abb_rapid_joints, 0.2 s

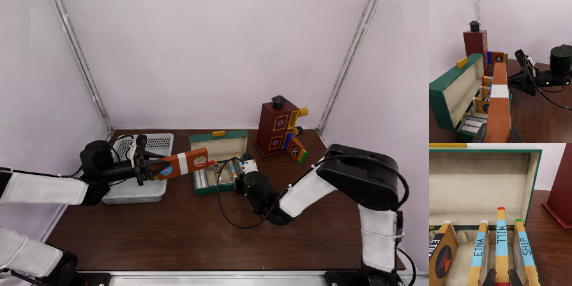R joints 55 115 43 52 44 13, 351 -100 83, 96 16 -24, 17 -99 1, 12. L joints -18 80 26 49 51 4, 287 166 204, 35 -94 -6, -94 -35 1, 21. Camera -176 10 659, 77 0 -63, 0 -100 0
T_ROB_R: MoveAbsJ [55.1,114.6,42.7,52.3,43.9,13.4], vmax, fine, tool0;
T_ROB_R: g_MoveTo 11.7;
T_ROB_L: MoveAbsJ [-18.2,79.9,25.9,48.7,51.1,3.6], vmax, fine, tool0;
T_ROB_L: g_MoveTo 21.0;

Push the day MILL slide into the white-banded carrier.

T_ROB_R: MoveAbsJ [55.1,111.5,43.4,48.0,44.4,13.7], vmax, fine, tool0;
T_ROB_R: g_MoveTo 0.0;
T_ROB_L: g_MoveTo 0.0;
